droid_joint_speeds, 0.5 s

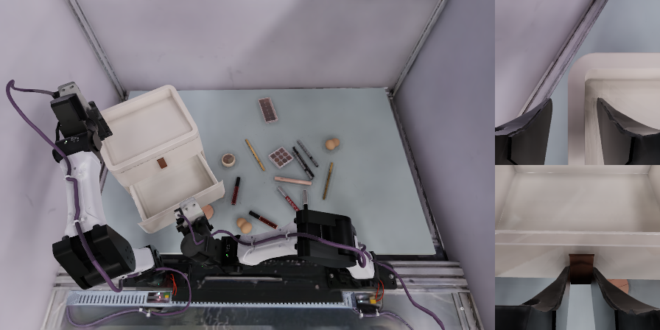R joints 88 119 72 28 55 16, 156 207 120, 84 51 -18, 52 -85 0, 20. L joints 22 75 74 -30 -8 -4, 350 474 270, 74 44 -51, 51 -86 0, 44. Camera -175 7 949, 51 3 -86, 1 -100 -2

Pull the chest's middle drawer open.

[0.03, -0.03, -0.03, -0.01, 0.03, 0.02, 0.85, 0.00, 0.00, 0.00, 0.00, 0.00, 0.00, 0.48]
